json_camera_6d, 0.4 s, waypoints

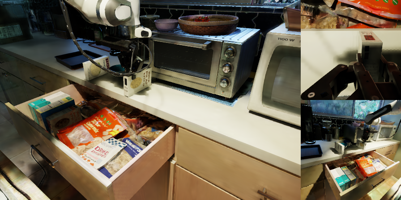R -85 -107 875, 0 87 50, -78 -32 55, 28. Camera 673, -3 -87 -49
{"arm": {"position": [-0.085, -0.107, 0.875], "rotation": [-0.631, 0.386, -0.673, -0.775, -0.319, 0.545], "gripper": 0.028}}

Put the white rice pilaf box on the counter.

{"arm": {"position": [-0.072, -0.103, 0.878], "rotation": [-0.632, 0.390, -0.670, -0.775, -0.288, 0.563], "gripper": 0.000}}
